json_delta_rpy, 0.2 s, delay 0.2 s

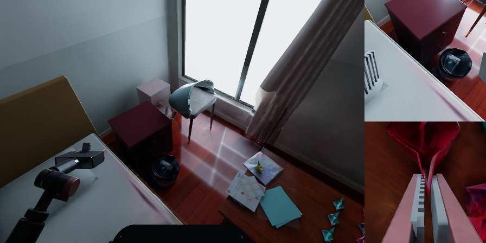R 113 -655 40, 4 -1 -100, -9 -100 0, 4. L 549 391 215, 75 -1 -66, 1 -100 2, 70. Base. Camera 106 0 881, 69 0 -72, 0 -100 0

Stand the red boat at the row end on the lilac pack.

{"right": {"position": {"x": -0.3, "y": -0.5, "z": 18.7}, "rotation": {"roll": -0.3, "pitch": 0.5, "yaw": 0.6}, "grip": 0.05}}
